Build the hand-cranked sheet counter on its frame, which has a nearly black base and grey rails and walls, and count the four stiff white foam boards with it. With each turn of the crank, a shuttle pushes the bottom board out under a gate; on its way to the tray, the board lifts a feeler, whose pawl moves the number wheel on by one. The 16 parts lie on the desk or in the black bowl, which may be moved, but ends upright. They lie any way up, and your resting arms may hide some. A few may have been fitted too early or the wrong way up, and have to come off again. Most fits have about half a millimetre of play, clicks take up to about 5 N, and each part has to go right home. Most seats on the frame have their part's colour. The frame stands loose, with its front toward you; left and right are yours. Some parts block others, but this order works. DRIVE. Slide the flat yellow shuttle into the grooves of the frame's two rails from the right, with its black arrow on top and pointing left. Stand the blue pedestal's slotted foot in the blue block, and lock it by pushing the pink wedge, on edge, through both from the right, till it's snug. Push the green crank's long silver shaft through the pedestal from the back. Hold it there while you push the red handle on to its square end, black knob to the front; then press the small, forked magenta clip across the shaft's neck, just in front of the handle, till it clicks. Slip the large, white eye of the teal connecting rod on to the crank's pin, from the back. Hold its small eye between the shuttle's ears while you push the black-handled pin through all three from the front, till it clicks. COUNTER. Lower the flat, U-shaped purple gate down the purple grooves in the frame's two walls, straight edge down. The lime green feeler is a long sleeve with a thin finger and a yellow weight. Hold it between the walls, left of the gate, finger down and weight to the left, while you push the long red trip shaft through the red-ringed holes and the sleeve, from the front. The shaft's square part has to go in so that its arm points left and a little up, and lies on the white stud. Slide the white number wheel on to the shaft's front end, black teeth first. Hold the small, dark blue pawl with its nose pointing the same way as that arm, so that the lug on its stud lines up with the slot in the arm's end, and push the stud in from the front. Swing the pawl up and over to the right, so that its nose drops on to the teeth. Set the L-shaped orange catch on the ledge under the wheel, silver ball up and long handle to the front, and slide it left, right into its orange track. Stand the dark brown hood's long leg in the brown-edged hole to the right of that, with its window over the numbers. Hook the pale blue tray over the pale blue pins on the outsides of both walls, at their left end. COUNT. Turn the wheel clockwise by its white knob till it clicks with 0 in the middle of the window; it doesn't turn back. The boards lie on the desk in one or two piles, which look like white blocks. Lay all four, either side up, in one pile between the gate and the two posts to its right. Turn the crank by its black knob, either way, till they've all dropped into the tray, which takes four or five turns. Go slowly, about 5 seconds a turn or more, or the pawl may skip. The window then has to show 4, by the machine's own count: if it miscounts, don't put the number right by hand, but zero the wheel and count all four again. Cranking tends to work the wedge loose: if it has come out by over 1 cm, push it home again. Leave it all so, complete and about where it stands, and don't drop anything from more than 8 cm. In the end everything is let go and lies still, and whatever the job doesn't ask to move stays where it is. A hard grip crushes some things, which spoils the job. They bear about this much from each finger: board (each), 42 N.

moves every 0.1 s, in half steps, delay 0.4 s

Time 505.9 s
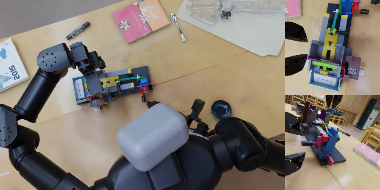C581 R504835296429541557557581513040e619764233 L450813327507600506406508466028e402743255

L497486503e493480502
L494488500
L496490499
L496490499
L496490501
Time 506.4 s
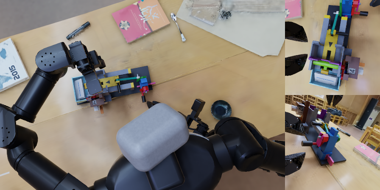C581 R504835296429541557557581512040e619764233 L450810327507600506406509466028e401741255

L496492501
L496496501
L496496501
L496496501
L496496501
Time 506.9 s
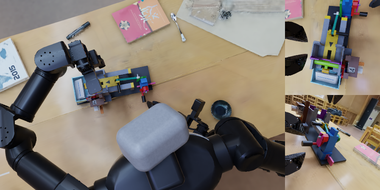C581 R504835296429541557557581512040e619764233 L450808327507600506406508466028e401739255

hold
hold
hold
hold
hold
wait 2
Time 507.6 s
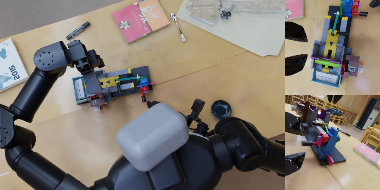C581 R504835296429541557557581512040e619764233 L449808327507600506406508466028e401739255

hold
hold
hold
hold
hold
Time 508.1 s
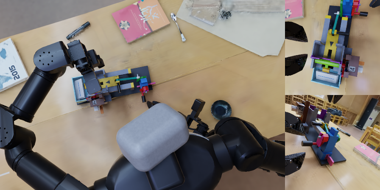C581 R504835296429541557557581512040e619764233 L449808327507600506406508466028e401739255

hold
hold
hold
hold
hold
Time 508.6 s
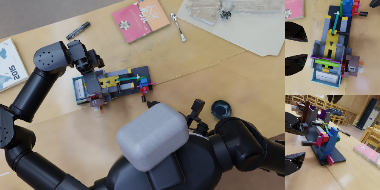C581 R504835296429541557557581512040e619764233 L449808327507600506406508466028e401739255

done
